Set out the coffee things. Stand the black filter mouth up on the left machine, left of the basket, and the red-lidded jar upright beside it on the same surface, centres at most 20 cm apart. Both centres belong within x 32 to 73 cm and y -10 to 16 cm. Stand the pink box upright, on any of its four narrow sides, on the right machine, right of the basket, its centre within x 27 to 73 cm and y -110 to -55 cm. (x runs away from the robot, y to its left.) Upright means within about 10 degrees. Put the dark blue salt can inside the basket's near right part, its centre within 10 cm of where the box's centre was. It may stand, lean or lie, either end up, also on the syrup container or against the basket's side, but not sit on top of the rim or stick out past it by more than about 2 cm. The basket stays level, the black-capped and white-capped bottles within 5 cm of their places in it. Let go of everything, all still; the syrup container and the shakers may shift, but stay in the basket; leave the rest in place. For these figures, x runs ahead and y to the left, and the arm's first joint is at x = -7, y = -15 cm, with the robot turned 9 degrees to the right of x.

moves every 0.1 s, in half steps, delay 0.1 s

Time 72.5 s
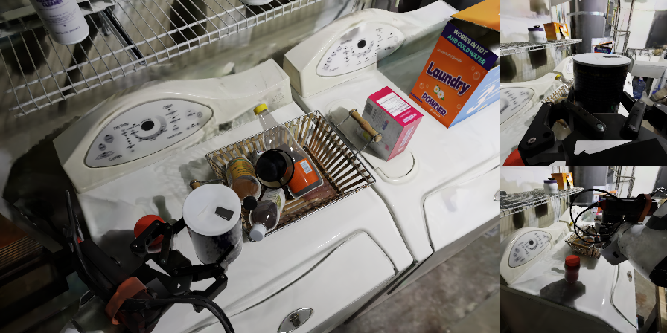C555 R486626309562514577578500438081e544559226

R538506536470508526490
R559506550452514540490
R574504556441518551490
R583502562431520558490
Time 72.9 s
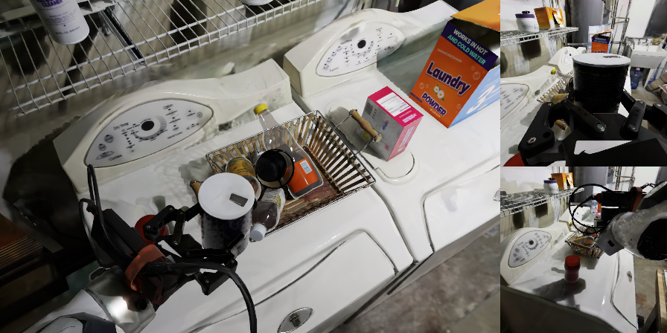C555 R492628315564529571575499433081e549559227

R585502563429520562490
R581502561429518565490
R572504560432518566490
R565508561432518566490
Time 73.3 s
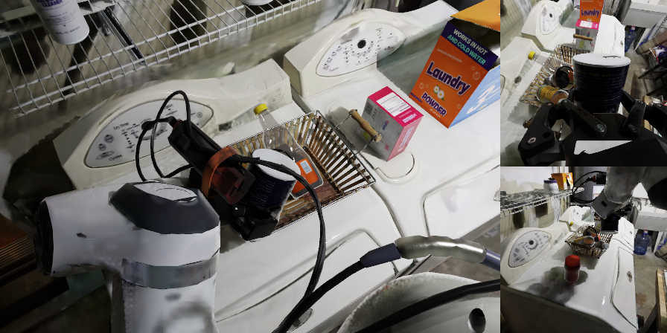C555 R507628326558567546566493425081e564558230

R559510563433520564490
R559524573435520563490
R559534583437520562490
R563554598441522558490
